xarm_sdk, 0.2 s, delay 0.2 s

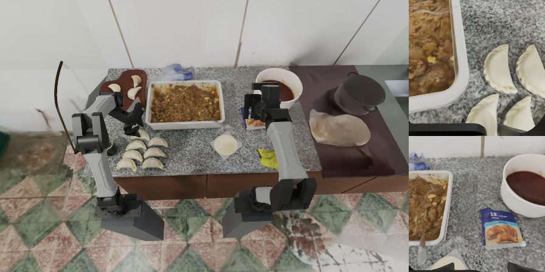R 339 -296 234, 75 3 -66, 2 -100 -2, 73. L 386 249 36, -9 -64 -76, -99 13 0, 62. Camera -199 -46 992, 49 -3 -87, -4 -100 2
right.set_servo_cartesian([338.8, -296.2, 234.3, -178.3, -48.8, -0.3])
right.set_gripper_position(841)
left.set_servo_cartesian([385.5, 248.8, 36.4, 179.7, -40.5, -97.4])
left.set_gripper_position(709)

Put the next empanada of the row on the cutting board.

right.set_servo_cartesian([338.8, -296.1, 234.1, -178.3, -48.8, -0.3])
left.set_servo_cartesian([386.4, 248.5, 35.4, 179.3, -41.8, -96.7])
left.set_gripper_position(649)
